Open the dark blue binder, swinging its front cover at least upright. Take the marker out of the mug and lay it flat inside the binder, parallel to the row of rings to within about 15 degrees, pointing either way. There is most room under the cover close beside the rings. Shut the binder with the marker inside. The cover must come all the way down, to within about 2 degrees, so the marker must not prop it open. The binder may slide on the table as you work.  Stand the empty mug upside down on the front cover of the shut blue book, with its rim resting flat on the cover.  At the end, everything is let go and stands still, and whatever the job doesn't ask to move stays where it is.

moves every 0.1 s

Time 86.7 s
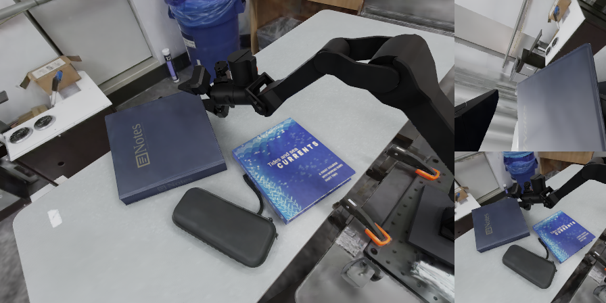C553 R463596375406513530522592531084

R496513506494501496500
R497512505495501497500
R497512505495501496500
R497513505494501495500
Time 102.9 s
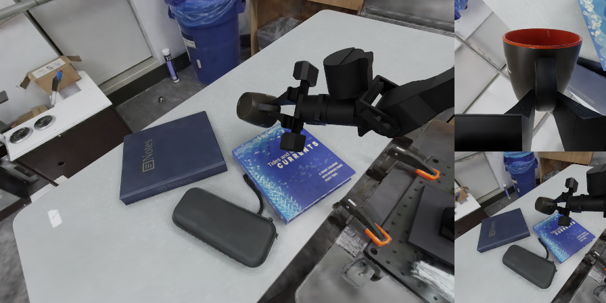C553 R518592346429540558472560425012

R501498490490502508490
R501498489490502508490
R501498487488503509490
R501498489489503508490
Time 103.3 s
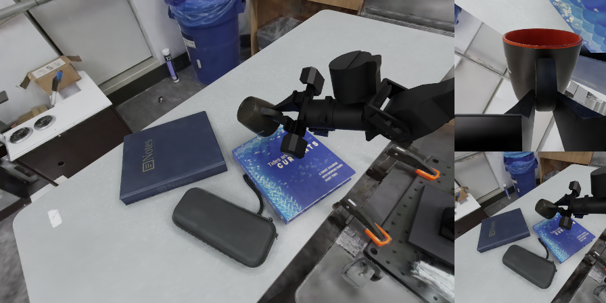C553 R519592341427541555462543418012

R501499490490502507490
R501498489490502508490
R501499489489503508490
R501500490490502507490
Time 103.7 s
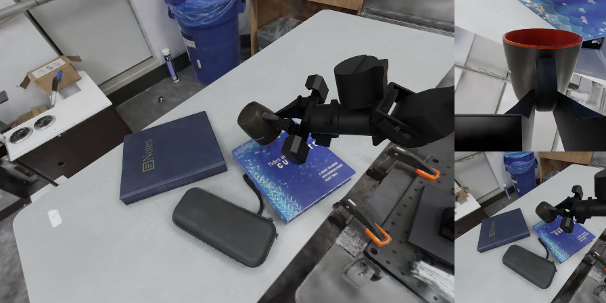C553 R519592337425542552456526414012

R501499491492502506490
R502500491492502505490
R501499492493501505490
R501500494494501504490
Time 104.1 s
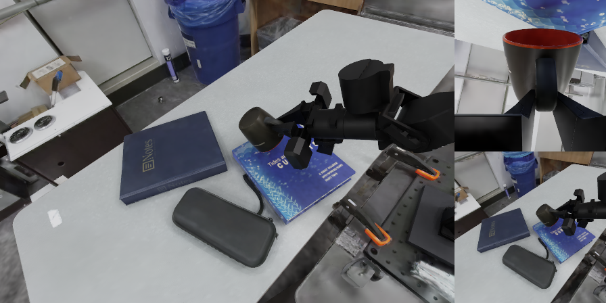C553 R520593333424543549452515413012

R501500496496501503490
R501500496497501502490
R502501497498501502490
R502500497498501502490
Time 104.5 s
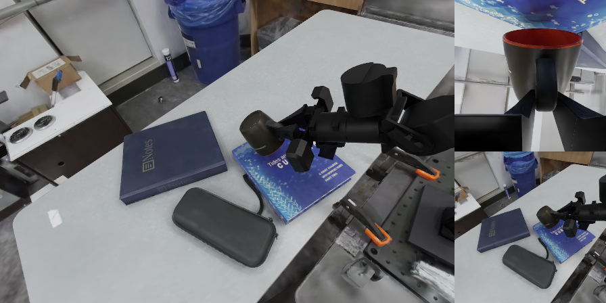C553 R520594331424543548451509413012

R502501497498501502490
R502501497498501502490
R501500497498500502490
R501500497498500502490
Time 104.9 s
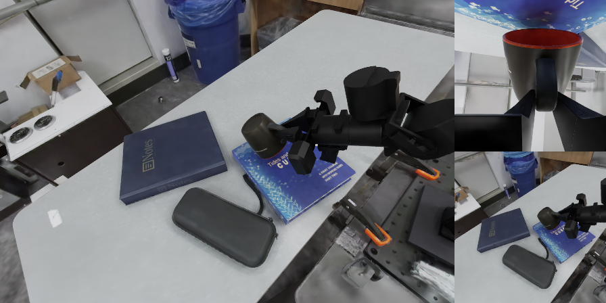C553 R521595330423544547450506414012

R501500497498501502490
R501500497498501502490
R501500497498501502490
R502500497498500502490
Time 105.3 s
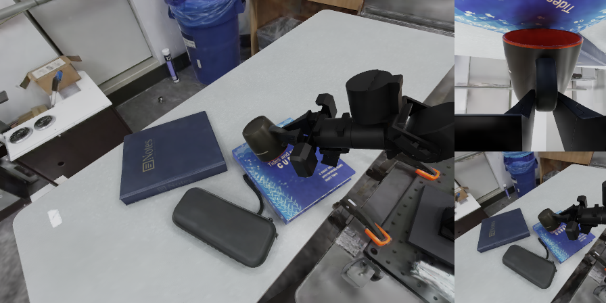C553 R522596329423544546449502414012

R502500497498500502490
hold
hold
hold
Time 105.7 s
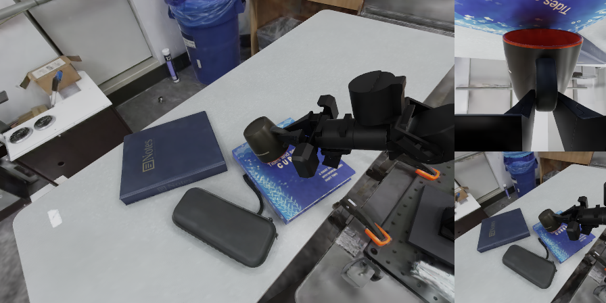C553 R522596328423543546449500414012

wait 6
R503502499
R506503497
R508504495
R508504495
